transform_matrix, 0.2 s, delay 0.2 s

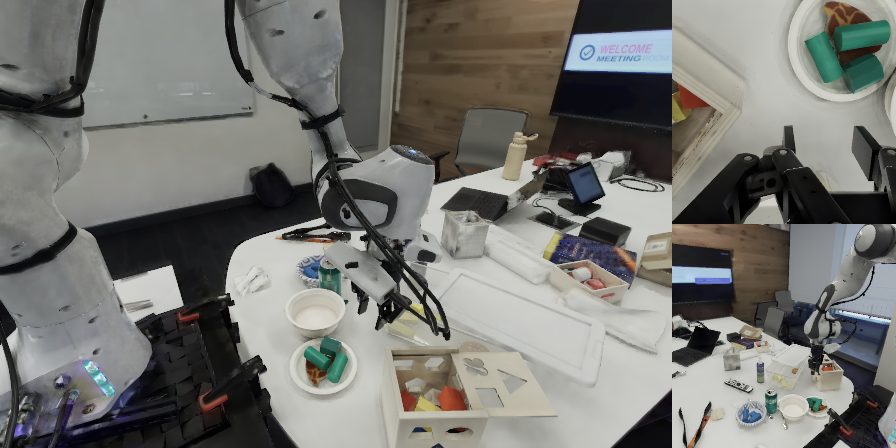R 455 -102 166, -9 11 -99, -15 98 12, 46. Camera 133 -493 636, 46 76 -46, 85 -52 0
matrix: -0.984 -0.154 -0.087 0.455 -0.163 0.981 0.106 -0.102 0.069 0.119 -0.991 0.166; gripper: 0.046

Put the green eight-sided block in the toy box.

matrix: -0.964 0.221 -0.144 0.446 0.214 0.975 0.064 -0.082 0.155 0.031 -0.987 0.155; gripper: 0.047
